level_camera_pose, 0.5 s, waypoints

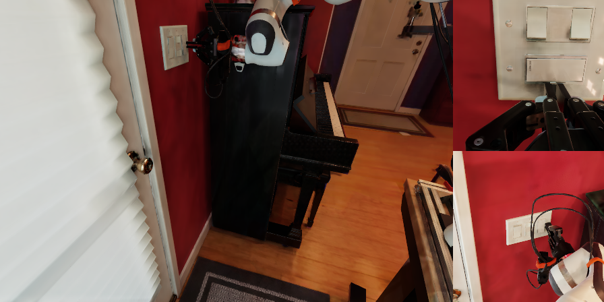R -130 87 884, -95 -2 32, 1 -100 -2, 9. Camera 473, 1 52 86, 100 -3 0
R468522471405498532501400498009

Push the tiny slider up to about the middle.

R468522471405498532501400499010
